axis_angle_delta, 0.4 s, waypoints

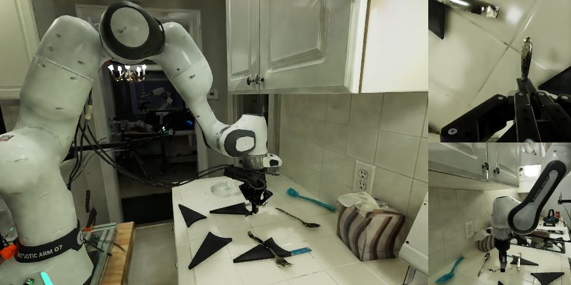R 576 119 45, 2 0 -100, -52 85 -1, 5. Camera 282 -526 462, 22 95 -23, 97 -24 -4

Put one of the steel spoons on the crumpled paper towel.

position: -0.8 17.8 1.2; rotation: -0.04 0.32 -0.95 3.8; gripper: 0.0
